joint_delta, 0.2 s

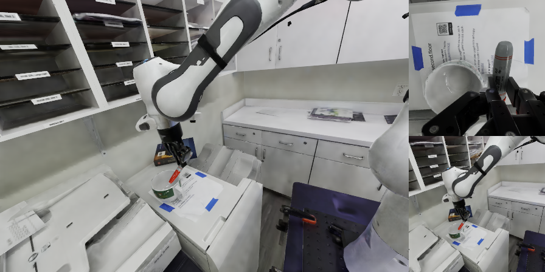R joints -55 18 58 -122 -29 128 -58, 560 -16 177, -1 -11 -99, -97 22 -2, 20. Camera 225 320 510, 48 -75 -45, -87 -48 -13

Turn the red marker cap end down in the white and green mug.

R645613411662383360582480
